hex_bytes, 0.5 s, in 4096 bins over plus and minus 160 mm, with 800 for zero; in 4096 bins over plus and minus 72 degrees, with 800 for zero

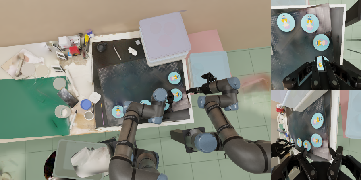R 368 1315 216, -62 79 -5, 78 62 7, 88. L 127 1321 154, 0 100 0, 9 0 -100, 21. Camera 1418, -1 98 17, 100 1 0

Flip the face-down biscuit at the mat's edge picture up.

done
